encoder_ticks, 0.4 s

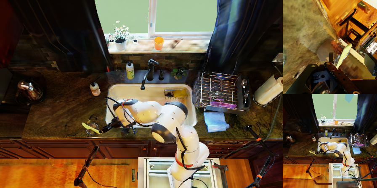R joints 43 20 13 -130 105 139 -94, 240 566 83, -26 82 -52, -68 22 70, 58. Camera -236 257 1456, 50 2 -87, 4 -100 -1
2537,2275,2196,567,3238,3627,977,58

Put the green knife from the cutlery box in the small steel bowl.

2500,2109,2178,476,3121,3579,1111,71
